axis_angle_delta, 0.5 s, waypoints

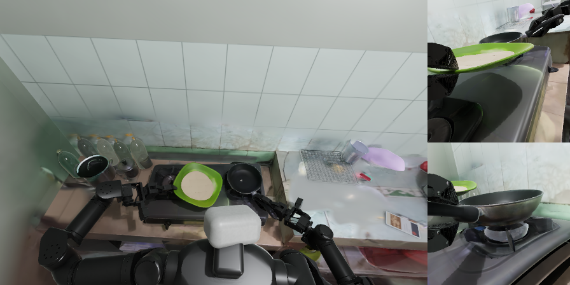R 404 -186 259, 55 78 -30, -27 -17 -95, 26. L 394 268 326, 42 -74 -52, -12 52 -84, 4. Camera -89 49 1310, 64 3 -76, 7 -100 3

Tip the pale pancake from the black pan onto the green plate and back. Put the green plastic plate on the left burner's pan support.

right position: 0.0 0.0 -0.1; rotation: 0.04 0.74 -0.67 0.7; gripper: 3.7
left position: 0.8 -2.6 1.1; rotation: 0.91 0.24 -0.33 1.7; gripper: 0.0
